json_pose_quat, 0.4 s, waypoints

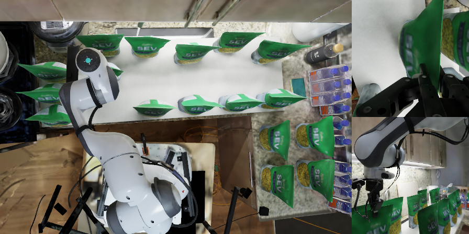R 452 232 289, 12 -2 -99, 99 -6 12, 16. Camera 225 128 1520, 3 -17 -99, 0 -99 17
{"arm": {"position": [0.452, 0.232, 0.289], "rotation": [0.048, 0.728, 0.682, 0.040], "gripper": 0.016}}

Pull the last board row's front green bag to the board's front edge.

{"arm": {"position": [0.330, 0.218, 0.289], "rotation": [0.044, 0.716, 0.696, 0.044], "gripper": 0.000}}
